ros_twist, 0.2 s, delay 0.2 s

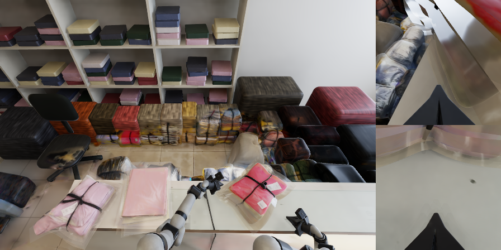R 366 -501 28, 64 52 -56, 63 -78 0, 0. L 548 -129 70, 28 -80 -53, -94 -33 0, 0. Camera -52 53 1212, 71 3 -71, 3 -100 -2

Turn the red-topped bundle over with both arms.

right_twist: {linear: {x: -0.022, y: 0.005, z: -0.016}, angular: {x: -0.01, y: 0.03, z: -0.04}}
right_gripper: {position: 0.000}
left_twist: {linear: {x: -0.018, y: -0.038, z: 0.003}, angular: {x: -0.01, y: 0.00, z: -0.03}}
left_gripper: {position: 0.000}
